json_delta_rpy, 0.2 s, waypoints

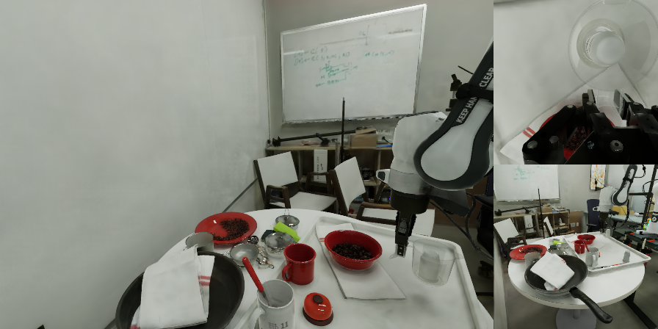R 433 -154 117, 2 0 -100, 11 99 0, 28. Camera 456 480 497, 56 -79 -24, -83 -56 -7

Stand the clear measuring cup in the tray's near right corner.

{"arm": {"position": {"x": -2.5, "y": -50.2, "z": -0.9}, "rotation": {"roll": 0.1, "pitch": 1.2, "yaw": 0.8}, "grip": 0.00}}
